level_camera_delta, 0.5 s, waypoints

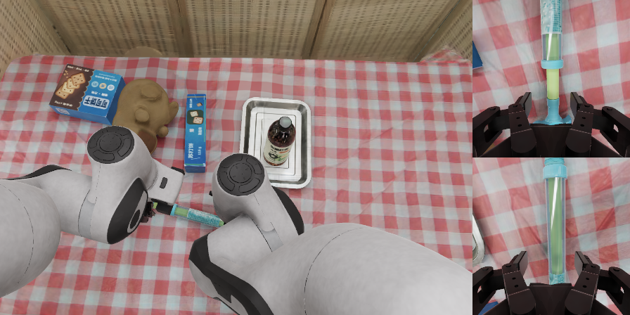R 5 810 168, -2 100 1, -29 0 -96, 60. L -185 819 214, -1 100 -1, -27 -1 -96, 50. Camera 866, 1 93 37, 100 -1 0

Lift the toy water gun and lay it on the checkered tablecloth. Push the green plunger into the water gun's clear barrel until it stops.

R513430488499497498501 L496422495501498499501
